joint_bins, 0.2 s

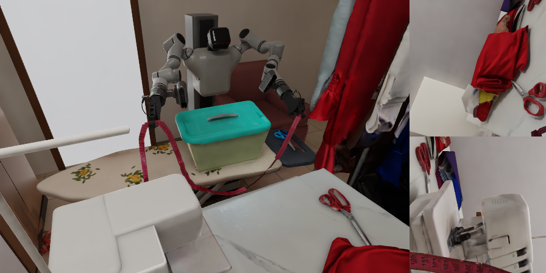R joints 55 95 -36 -43 -168 -24 78, 697 -513 294, 94 -33 -12, 9 -11 99, 1. L joints -77 -92 141 52 177 34 -201, 707 72 216, 96 -16 -24, -28 -30 -91, 1. Camera 1328 -604 644, -78 32 -53, 38 92 0

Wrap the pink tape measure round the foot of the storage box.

122 142 139 90 114 101 145 0 130 126 124 132 126 132 121 0
